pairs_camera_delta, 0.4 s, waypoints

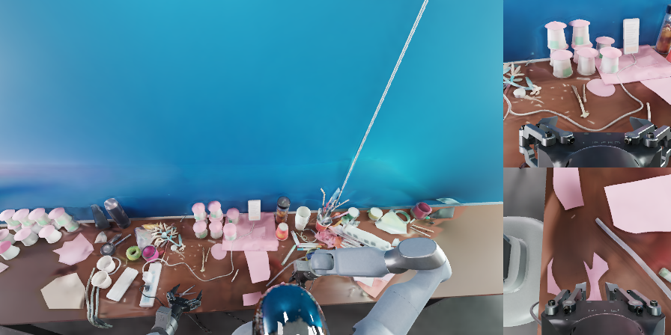R 187 575 1152, -34 66 67, -3 -72 69, 27. L -266 525 1038, 19 -21 96, 97 16 -16, 103. Camera 1250, 0 -69 -72

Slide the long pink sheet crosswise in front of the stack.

R: position x=-16 y=-41 z=-16 rotation rx=+0.0 ry=+8.4 rz=+9.2 grip=+1
